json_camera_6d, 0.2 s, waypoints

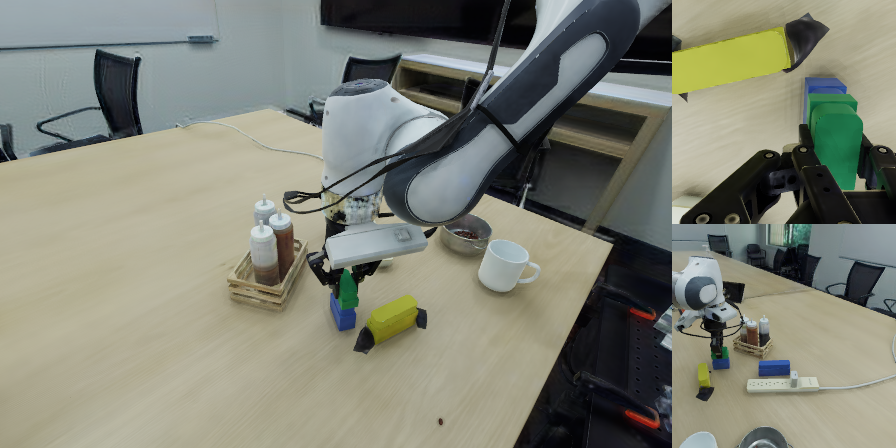R 16 117 585, -3 82 56, -95 15 -27, 31. Camera 505, 4 -82 -57
{"arm": {"position": [0.016, 0.117, 0.585], "rotation": [0.305, 0.545, -0.781, -0.952, 0.149, -0.268], "gripper": 0.031}}

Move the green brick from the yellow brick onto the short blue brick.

{"arm": {"position": [0.013, 0.119, 0.587], "rotation": [0.305, 0.552, -0.776, -0.951, 0.143, -0.273], "gripper": 0.000}}
